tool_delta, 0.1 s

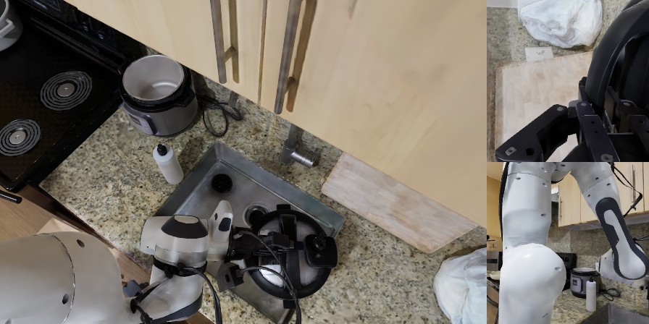R 122 751 153, 97 26 -2, -26 97 -2, 20. Camera 1135, 0 89 45, 100 0 0

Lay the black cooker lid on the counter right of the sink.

R525493538504504504480
